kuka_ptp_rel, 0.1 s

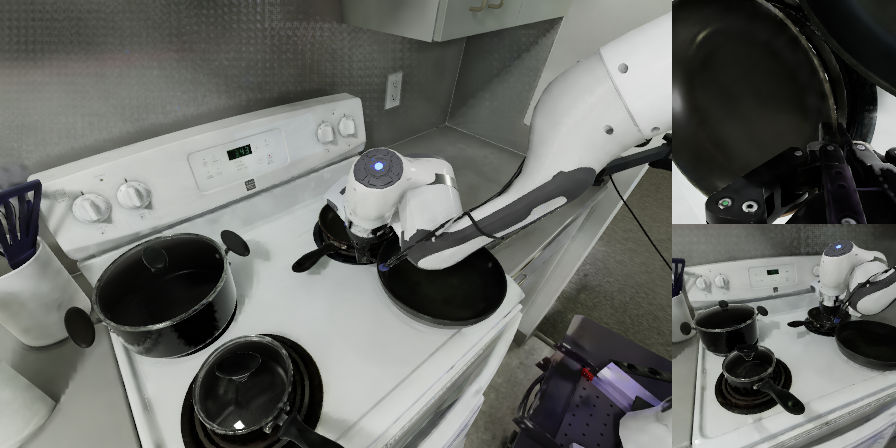R joints 12 19 3 -115 -43 142 0, 645 108 46, 33 -32 -89, -64 62 -46, 4. Camera 287 548 589, 54 -54 -64, -71 -71 0

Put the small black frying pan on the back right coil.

PTP_REL {A1 0.02, A2 -0.04, A3 -0.06, A4 -0.07, A5 -0.02, A6 0.05, A7 0.01}
GRIP(0.0)
